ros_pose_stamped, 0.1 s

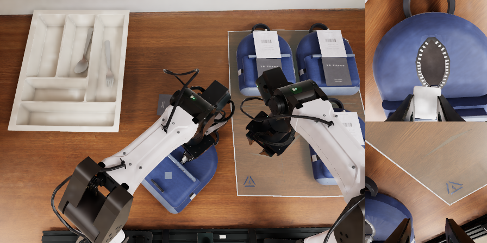R 261 -119 129, -16 14 -98, -66 -75 0, 32. L 261 57 117, -1 2 -100, -72 -70 0, 20. Camera 59 55 896, 32 3 -95, 5 -100 -2
right_pose: {position: {x: 0.2613, y: -0.1194, z: 0.1290}, orientation: {x: -0.931, y: 0.350, z: 0.099, w: 0.037}}
right_gripper: {position: 0.0316}
left_pose: {position: {x: 0.2614, y: 0.0566, z: 0.1169}, orientation: {x: -0.921, y: 0.389, z: 0.011, w: 0.007}}
left_gripper: {position: 0.0198}

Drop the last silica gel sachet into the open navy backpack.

right_pose: {position: {x: 0.2612, y: -0.1194, z: 0.1287}, orientation: {x: -0.931, y: 0.350, z: 0.099, w: 0.038}}
right_gripper: {position: 0.0321}
left_pose: {position: {x: 0.2673, y: 0.0459, z: 0.1111}, orientation: {x: -0.936, y: 0.351, z: 0.001, w: 0.003}}
left_gripper: {position: 0.0068}
